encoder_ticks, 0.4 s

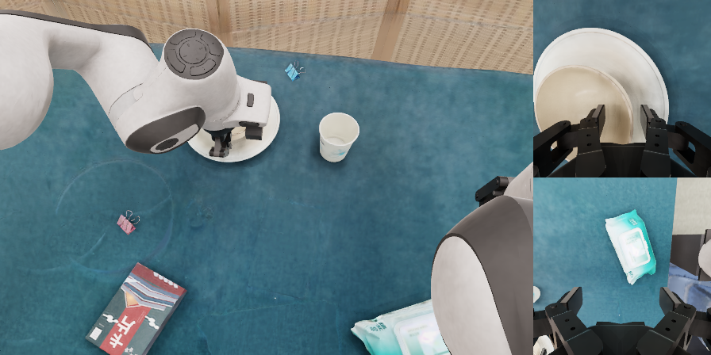R joints 0 -41 1 -154 0 112 46, 327 -245 300, -1 -2 -100, -100 -1 1, 85. L joints 20 35 -33 -118 52 155 -7, 616 98 52, 26 -1 -97, -97 -1 -26, 40. Camera 179 -30 788, 43 5 -90, 12 -99 0
2051,1584,2061,299,2043,3327,2567,85,2280,2450,1673,711,2638,3813,1968,40

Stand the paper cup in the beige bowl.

2051,1584,2061,299,2043,3327,2567,85,2283,2442,1671,703,2635,3812,1970,40
